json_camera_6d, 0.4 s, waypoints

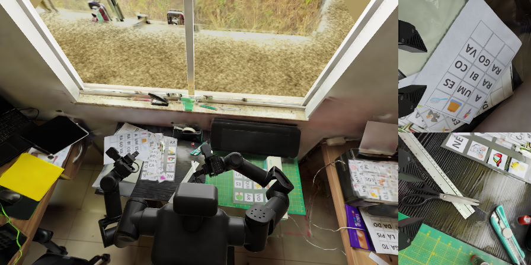R 13 248 1274, -31 37 87, 90 -18 40, 59. L -414 157 1310, -12 -1 99, 73 -68 8, 54. Camera 1310, 1 -50 -87
{"right": {"position": [0.013, 0.248, 1.274], "rotation": [-0.305, -0.910, 0.281, 0.899, -0.177, 0.400], "gripper": 0.059}, "left": {"position": [-0.414, 0.157, 1.310], "rotation": [-0.677, -0.730, -0.092, 0.726, -0.684, 0.080], "gripper": 0.054}}

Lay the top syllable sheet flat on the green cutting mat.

{"right": {"position": [0.007, 0.251, 1.278], "rotation": [-0.288, -0.902, 0.320, 0.922, -0.171, 0.348], "gripper": 0.054}, "left": {"position": [-0.433, 0.156, 1.323], "rotation": [-0.886, -0.460, -0.047, 0.440, -0.869, 0.225], "gripper": 0.032}}
